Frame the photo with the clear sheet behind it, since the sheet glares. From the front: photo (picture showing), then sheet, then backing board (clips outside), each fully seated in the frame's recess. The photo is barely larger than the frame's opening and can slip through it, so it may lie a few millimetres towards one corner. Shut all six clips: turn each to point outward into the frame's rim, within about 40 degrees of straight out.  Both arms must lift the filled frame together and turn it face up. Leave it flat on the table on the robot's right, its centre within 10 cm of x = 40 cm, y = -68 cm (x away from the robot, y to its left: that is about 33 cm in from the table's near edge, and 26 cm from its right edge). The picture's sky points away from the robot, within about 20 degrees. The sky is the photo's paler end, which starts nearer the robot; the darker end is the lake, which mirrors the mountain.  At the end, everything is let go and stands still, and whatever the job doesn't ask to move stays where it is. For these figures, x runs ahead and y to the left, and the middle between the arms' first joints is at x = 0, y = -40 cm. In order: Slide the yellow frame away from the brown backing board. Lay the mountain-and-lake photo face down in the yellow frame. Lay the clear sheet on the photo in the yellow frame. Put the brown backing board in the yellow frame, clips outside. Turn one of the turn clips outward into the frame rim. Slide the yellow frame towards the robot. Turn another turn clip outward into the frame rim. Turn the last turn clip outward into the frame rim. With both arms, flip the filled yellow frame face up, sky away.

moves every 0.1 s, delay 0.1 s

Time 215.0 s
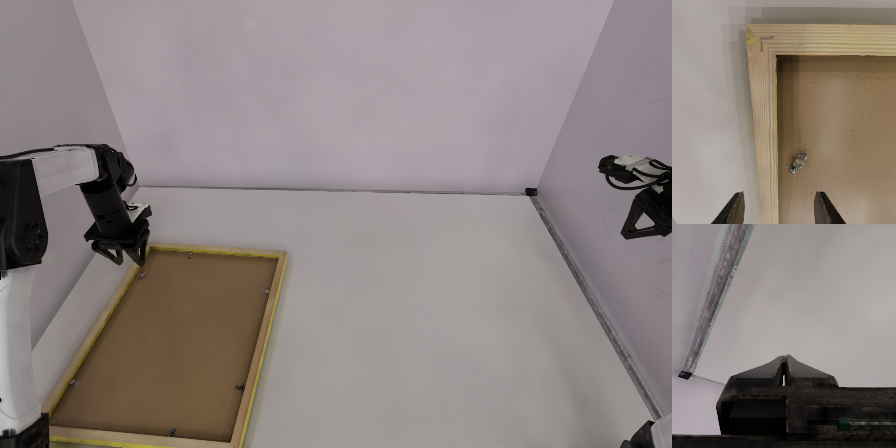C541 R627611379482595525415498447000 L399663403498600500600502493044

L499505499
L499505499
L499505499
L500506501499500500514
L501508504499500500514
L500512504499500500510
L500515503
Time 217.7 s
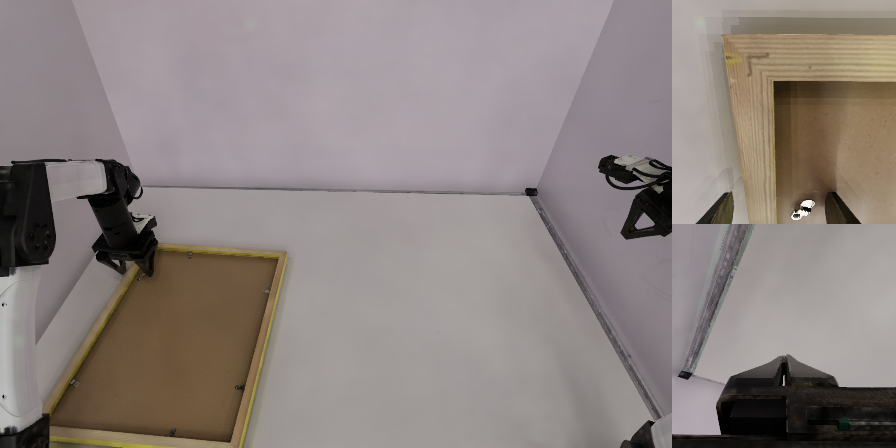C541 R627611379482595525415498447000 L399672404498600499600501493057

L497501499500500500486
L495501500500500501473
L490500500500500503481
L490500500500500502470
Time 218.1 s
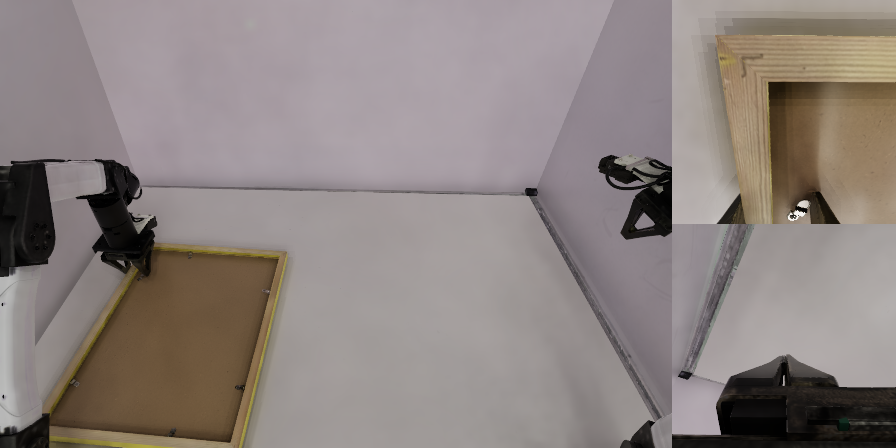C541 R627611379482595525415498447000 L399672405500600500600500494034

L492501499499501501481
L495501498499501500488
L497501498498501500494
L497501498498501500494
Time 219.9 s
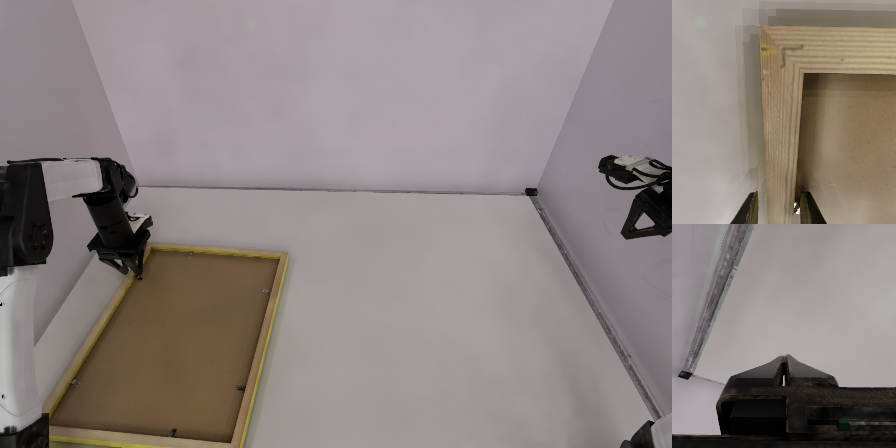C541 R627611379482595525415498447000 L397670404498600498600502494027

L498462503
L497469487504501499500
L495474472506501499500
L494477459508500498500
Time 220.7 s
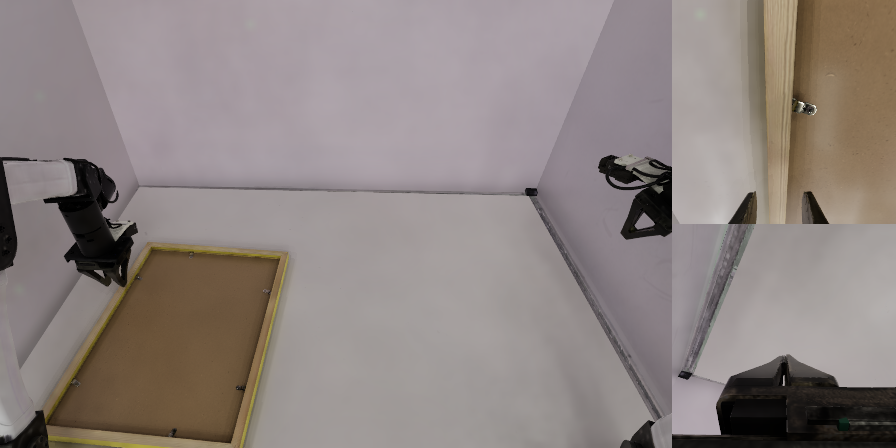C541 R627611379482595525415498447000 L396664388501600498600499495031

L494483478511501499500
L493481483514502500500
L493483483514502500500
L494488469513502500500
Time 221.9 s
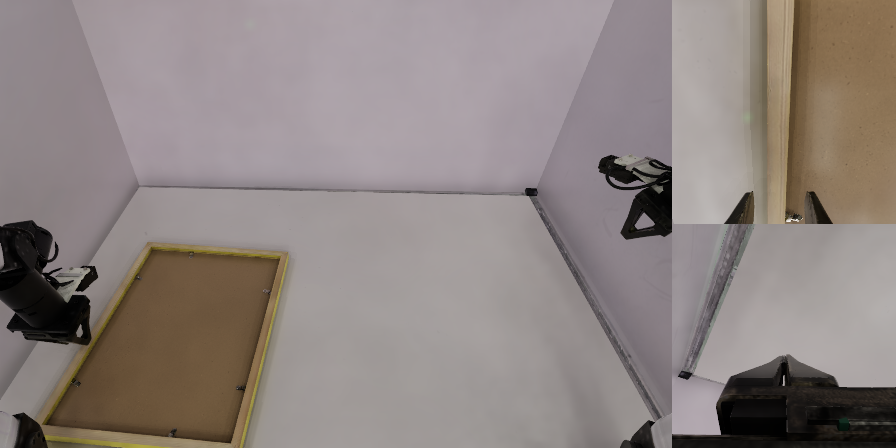C541 R627611379482595525415498447000 L394663355503599513600497495032

L495494476509503502500
L496493483509503502500
L497496484507504502500
L497498482506503501500
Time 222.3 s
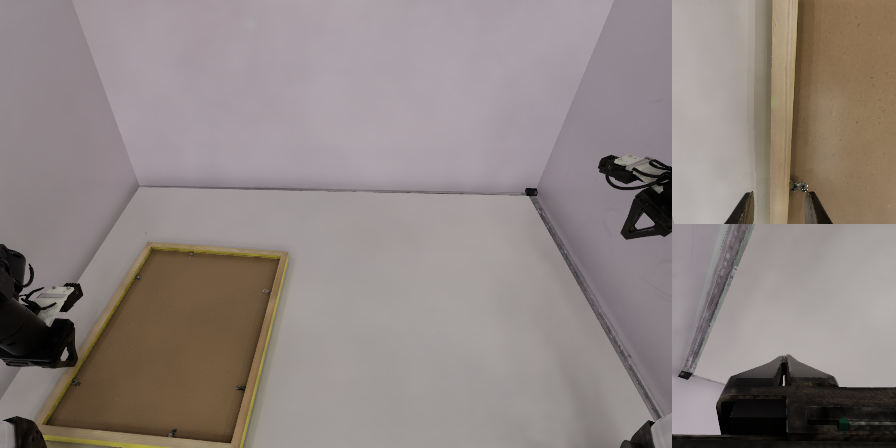C541 R627611379482595525415498447000 L392663345502598519600498495032

L498497485506503502500
L499496489506503501500
L500497490504503501500
L499497491504503500500
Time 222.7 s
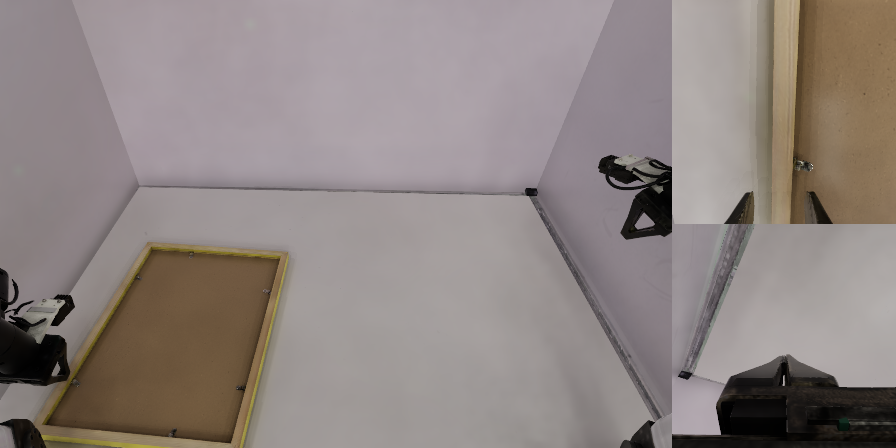C541 R627611379482595525415498447000 L392663340501597523600500495032

L500497491503502500500
L500497491503502500500
L501497492503502501500
L501497495503502501500
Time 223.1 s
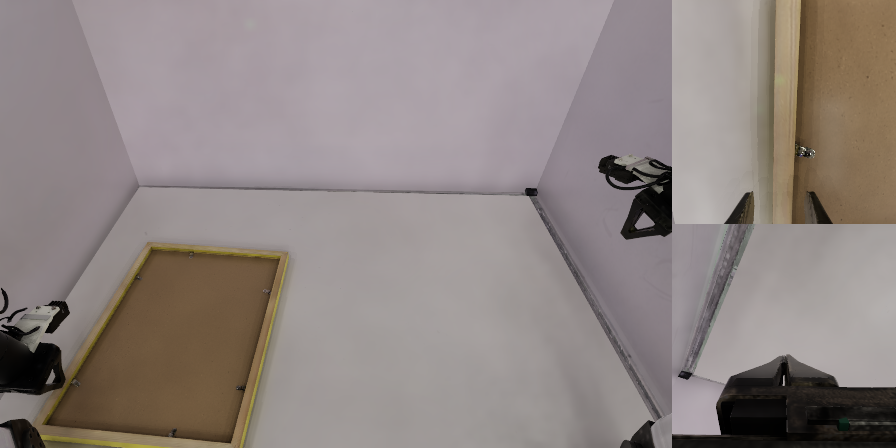C541 R627611379482595525415498447000 L391663337501597525600500495032

L501497497502502500500
L501497499
L500497500
L500497501
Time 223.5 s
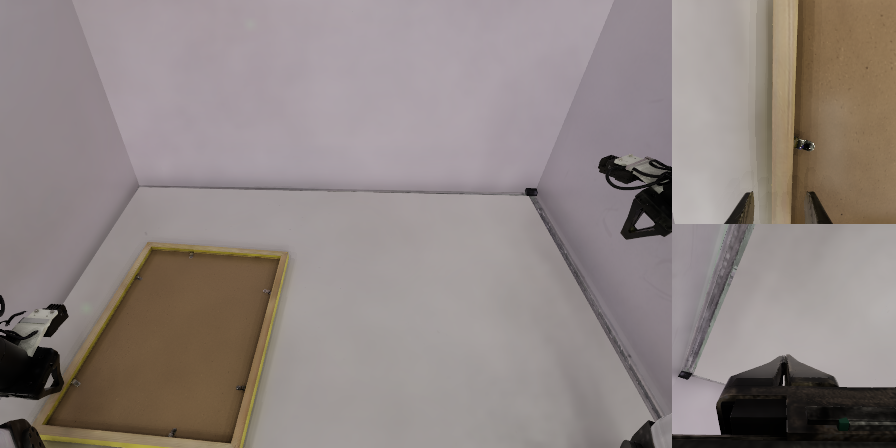C541 R627611379482595525415498447000 L391663336501597525600500494033

L500497501
L500497501
L500497501
L500497501
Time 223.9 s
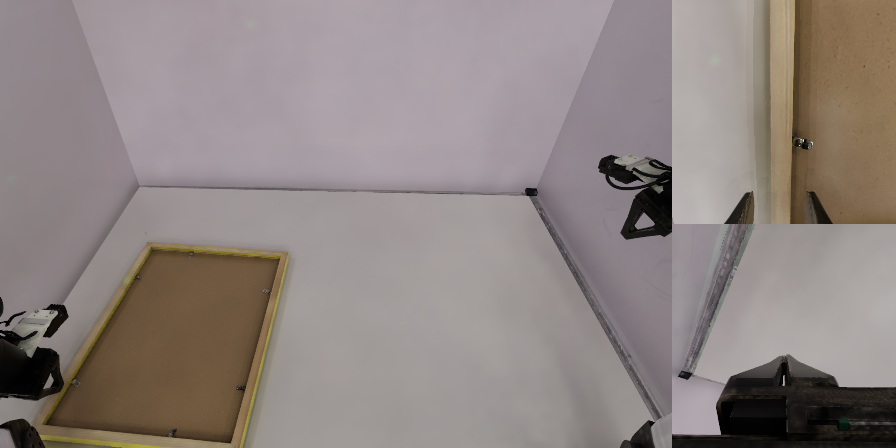C541 R627611379482595525415498447000 L392663336502597526600500493033

L500498501
hold
hold
hold
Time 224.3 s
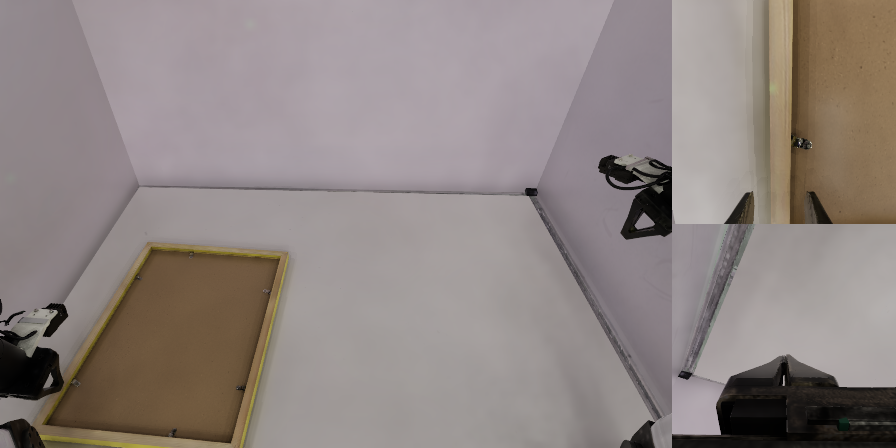C541 R627611379482595525415498447000 L392663336502596526600500493033

R497501501506493500514 L499506500
R494502501511487499508 L500513500
R486504501516482499511 L500520500
R479500502521479498500 L500525500
R471499505524477498510 L498517503
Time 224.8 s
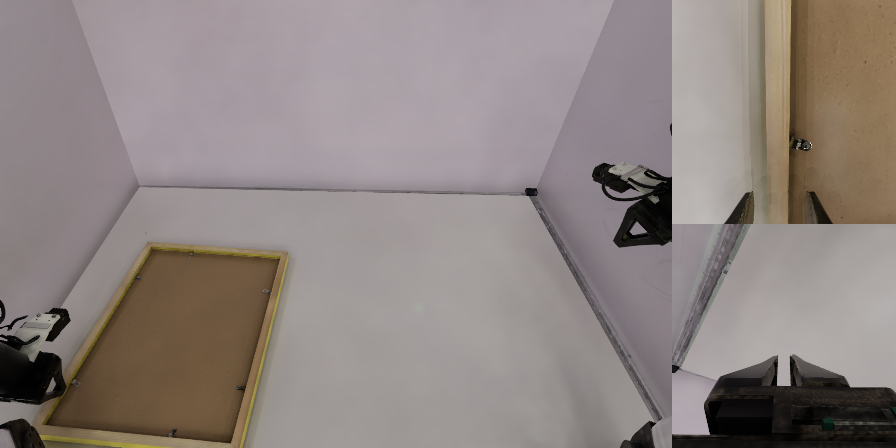C541 R624613377479594528421501439010 L392666335502597526600500493033

R464500508525476498507 L497509505503500502500
R456503510524476499510 L496503506503500502500
R452504511524476500506 L497501505503500502500
R463501511520482501500 L498502503
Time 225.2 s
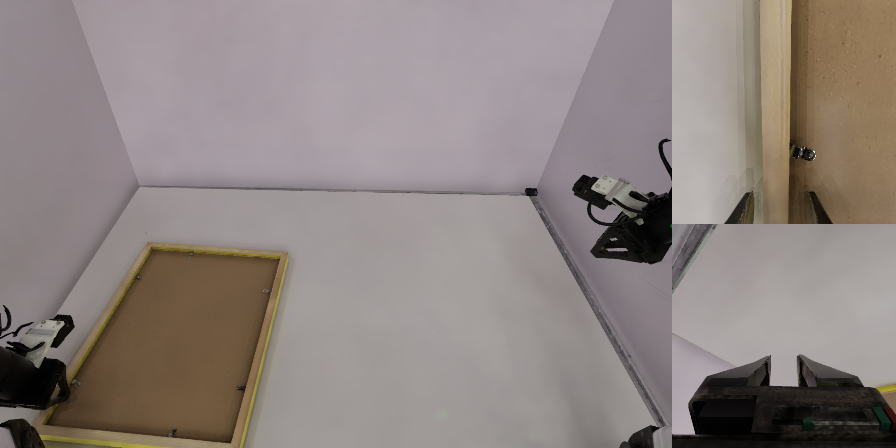C541 R613615376473588540435514426022 L392669335502597525600499493033

R464500511519484501507 L499502502502500501467
R462501511519485501507 L499502501501500501467
R459504508517485501500 L499501501501500501482
R456504507517484502507 L500501501501500500485
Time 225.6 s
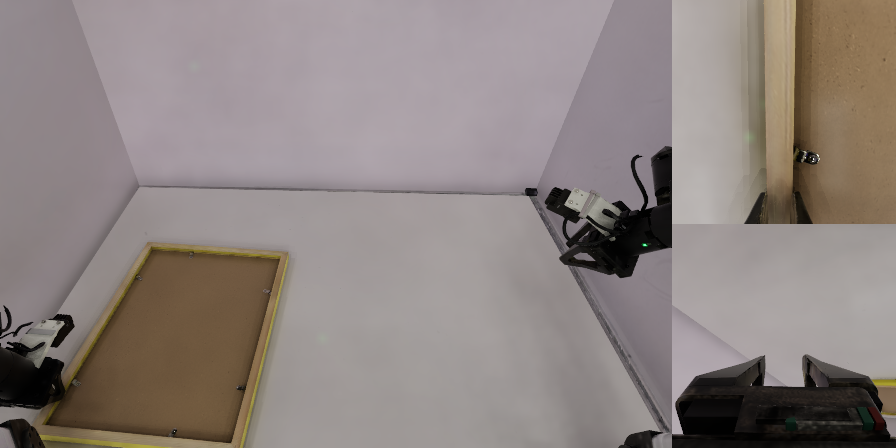C541 R601618375466582547447524419030 L392669336502596526600500493015

R456502509518486503506 L500501501501500500485
R455503508518486503500 L500500501501500500485
R452504507517486504506
R452502508518487504506
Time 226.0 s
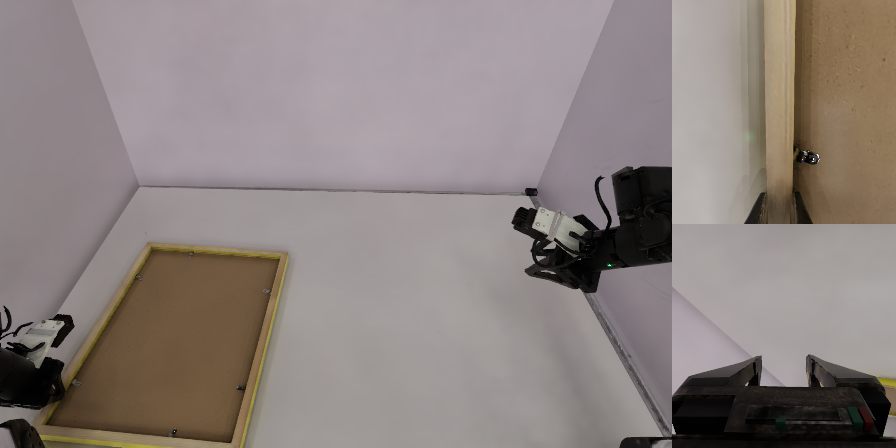C541 R586622374457576550461534415036 L392669336501596527600501493015

R452501509518488504505
R465498509514492504500
R467497510515493504506 L500496501499500500490
R467498511515494504506 L500491501497500500490
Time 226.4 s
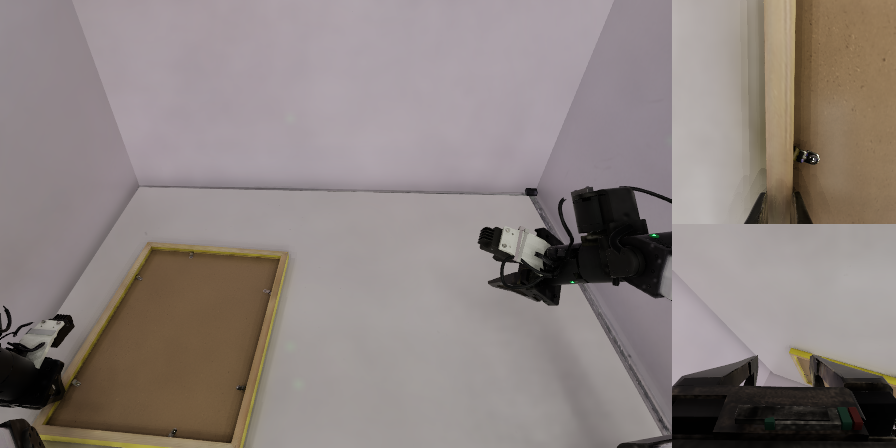C541 R572625373448569550472542414042 L392669336501596527600501493015

R458505508515492504500 L500487502496500500490
R466502507512494503500 L500486502496500500490
R467502510513494503506 L499482502495500500490
R466503511513495504506 L499480502494500500490
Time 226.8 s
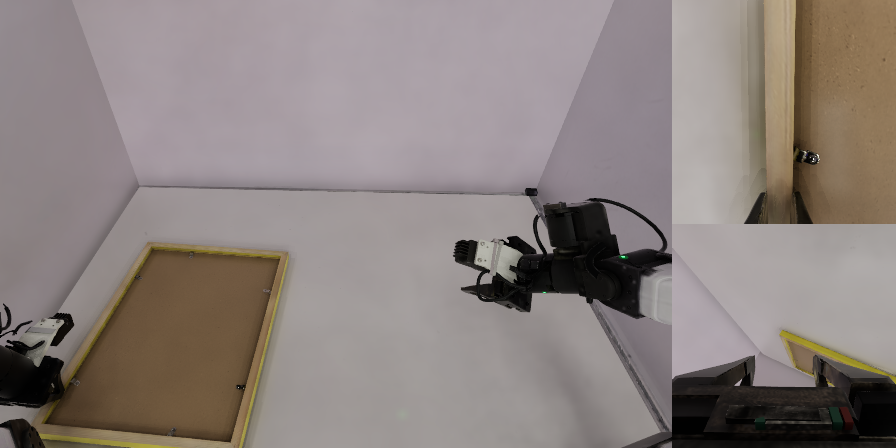C541 R561627372441562551480550416048 L392669336501597526600501493015

R458507508514492504500 L499477502493500500490
R466505507511494504500 L500480501494500500490
R467502509513495505500 L501480501494499500490
R465499510515494506500 L501479501494499500490
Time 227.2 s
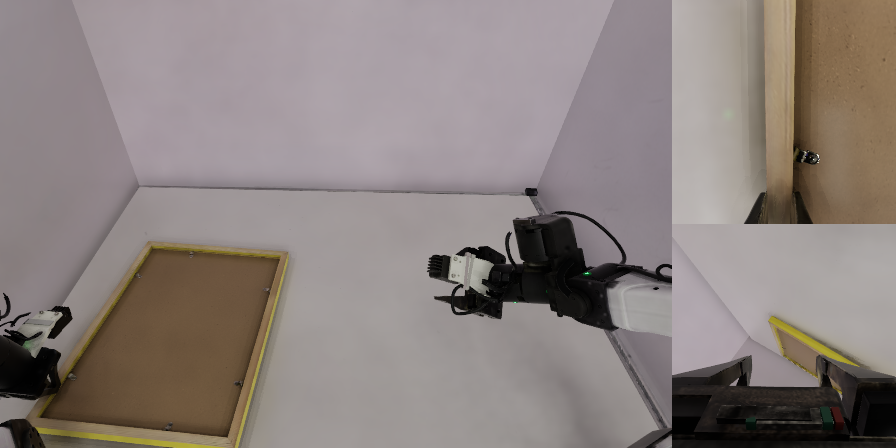C541 R549631371435558549487556418052 L391665336501597522600501492015

R456503507515492506500 L501477501493499500490
R465502506512494505500 L501480501494499500490
R466499507513494505500 L501480501494499500490
R464497508515493506500 L501479501493499500490
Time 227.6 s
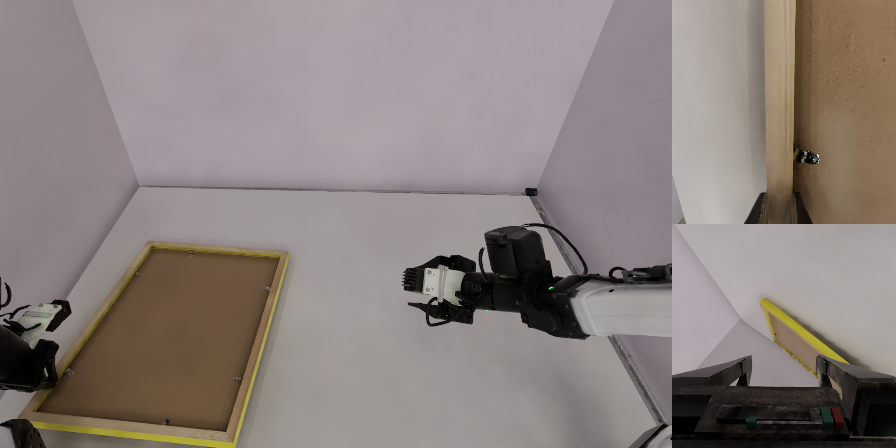C541 R538634370429552547493561421052 L391662337501598519600501492015

R456501506516491507500 L501476502493499500490
R464500505514493506500 L501479501493499500490
R463494506516493507500 L502480500493498500490
R461488508518492509500 L502479500493498499490
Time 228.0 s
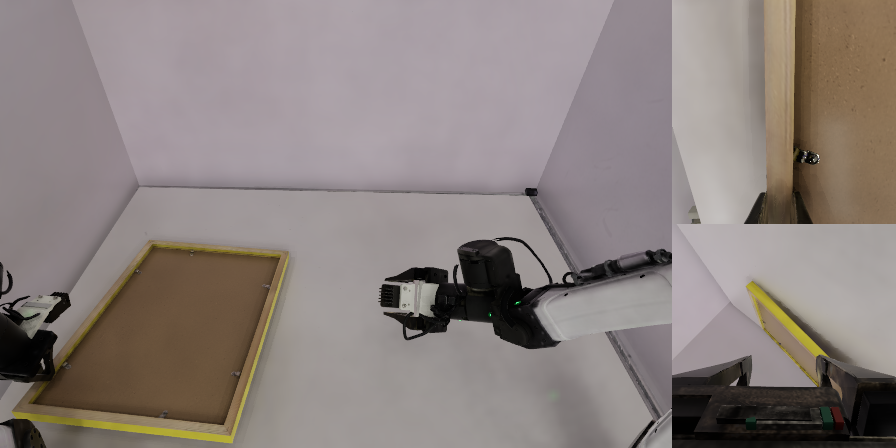C541 R527640369423548543499566425052 L391658338500599515600501491015

R453491508519490509500 L502477500493498500490
R461489508516492508500 L502480499494498499490
R460485508518491510500 L503479499493498499490
R457482508519490511500 L503478500493498499490
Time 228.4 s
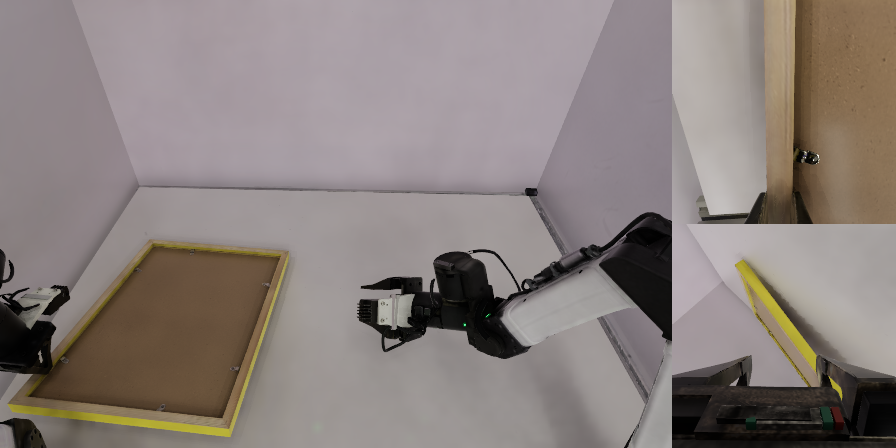C541 R518644368419543539503571430052 L391656339500599512600501491015

R452486507519487512500 L503475501492498500490
R448492502519485512500 L504474501492498500490
R449492500520484512500 L504473501491498500490
R455488500519485512500 L504476500492498499490
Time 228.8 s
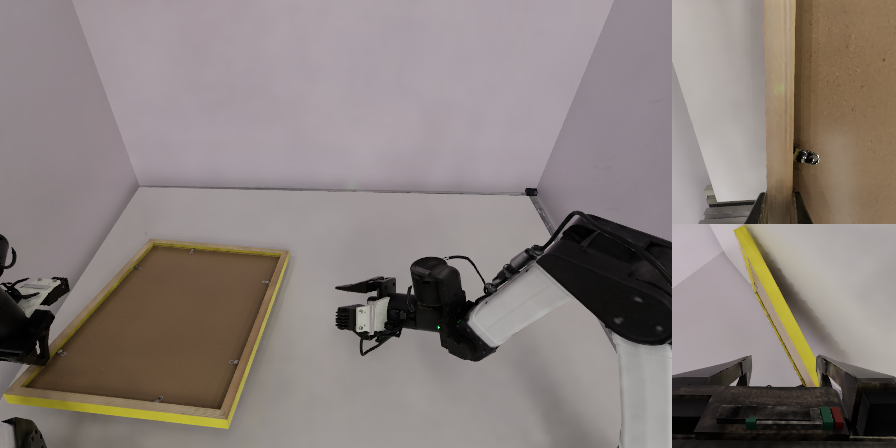C541 R505647369412533534506579439052 L391651340500600507600501491015

R459487499519485513500 L503476500492498499490
R464485498517486513500 L504477499492497499490
R468487498516487512500 L504477499493497500490
R473489496514489510500 L505479498493497499490
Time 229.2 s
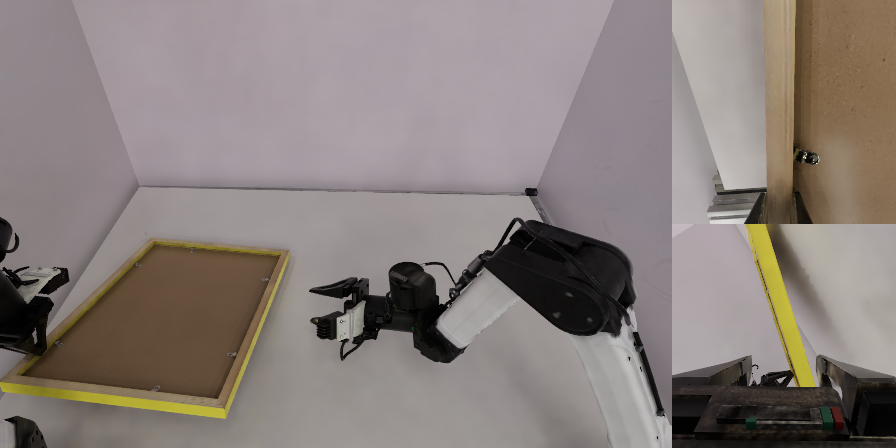C541 R494648368406522526506586450052 L390647342499600502600501490015

R477488496513489509500 L505480498494497499490
R480489496512490509500 L504481498494497499490
R483490497511491508500 L504482498494497499490
R485492496510492508500 L504482497494497499490
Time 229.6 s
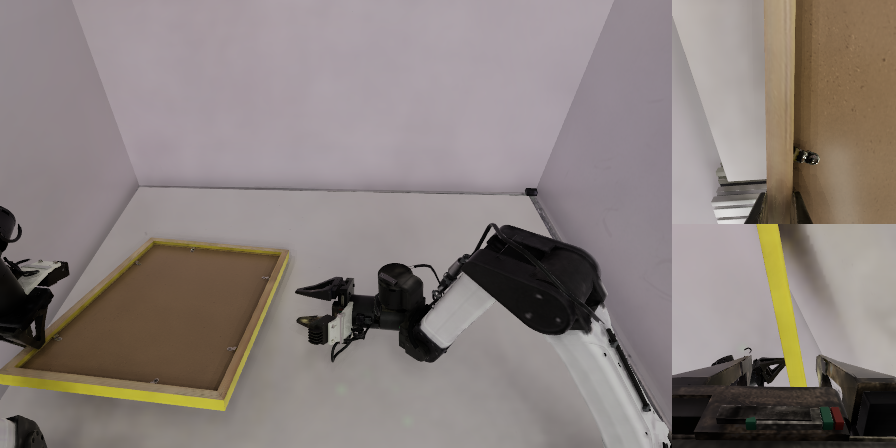C541 R488648368403515518506590458052 L390645342499600499600501490015

R486493496509493507500 L505483497495497499490
R486492497509493507500 L505483497495497499490
R486492497509493507500 L505483497495497499490
R490492496508495506500 L505484497495497499490
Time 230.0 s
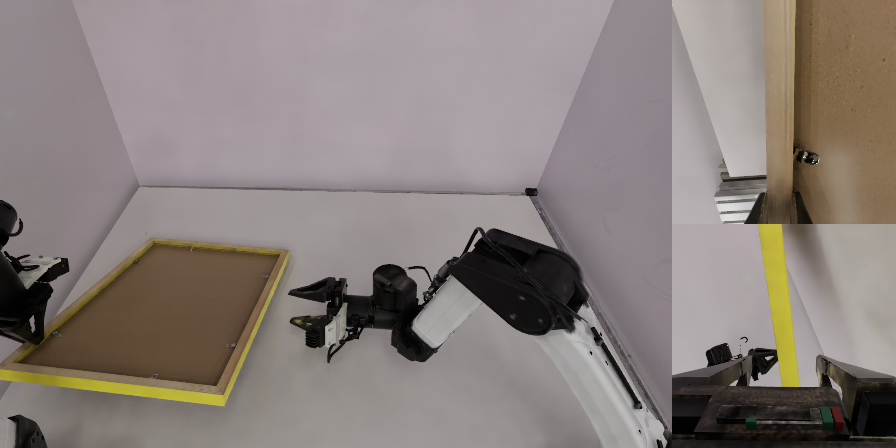C541 R485649367401510513504593462052 L390643343499600497600501490015

R493492496506497505500 L505486496496497499490
R495493496505498504500 L505488495496497499490
R496493497504498504500 L505488495496497499490
R496494497504499503500 L505488495496497499490
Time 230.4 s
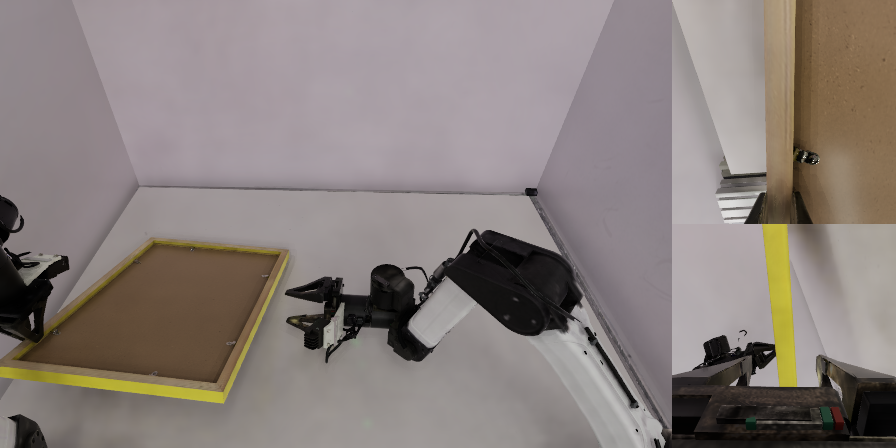C541 R484648367401508511504594465052 L390642343499600496600501490015

R496494498504499503500 L505488495497497499490
R496495499503499503500 L504490495497497499490
R497496500502499502500 L503493495498498499490
R499498500 L502496497
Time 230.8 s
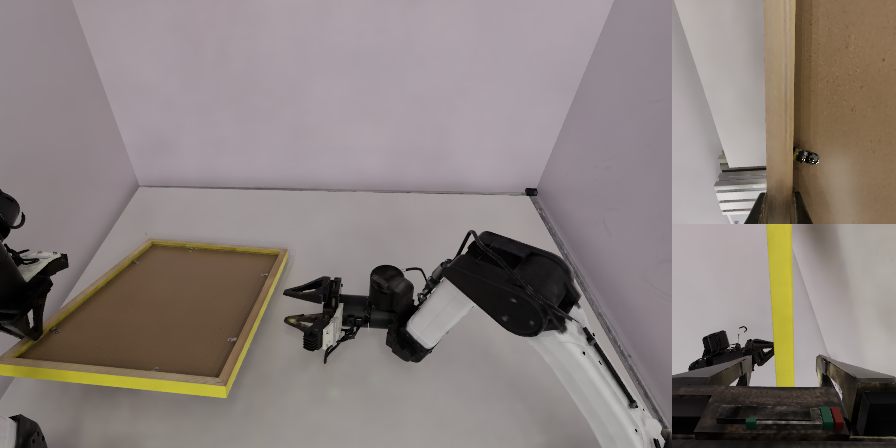C541 R484647366401506510502594467052 L391640343499600494600501492015

L502498498
hold
hold
hold
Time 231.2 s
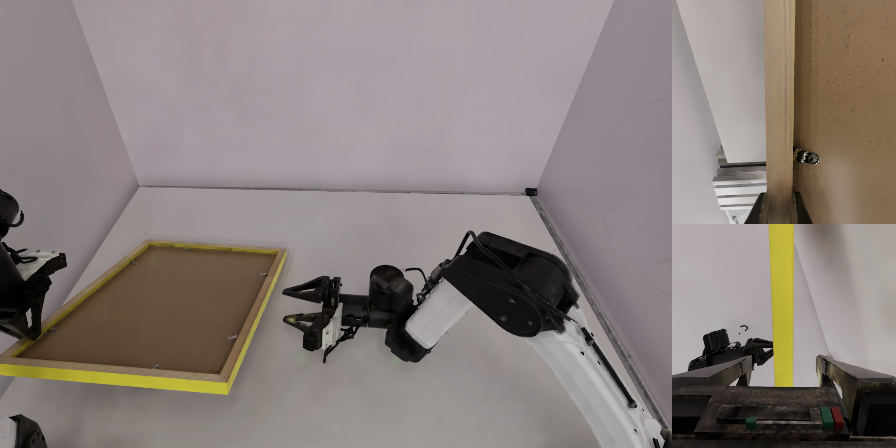C541 R483647366401504509501595468052 L391639342499600493600500493015

R491501502
R481501504501500500500
R474502505
R474507503
R480511504497501496500
R488512506497503496500
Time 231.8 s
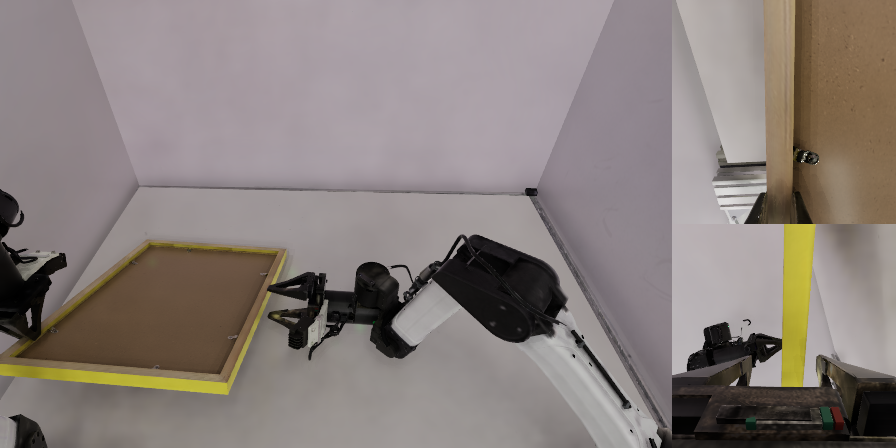C541 R476644366400501506499596472052 L391639342499600493600500493015

R491511508497504496500
R492510507497504497500
R491510506497503497500
R490509505497503497500
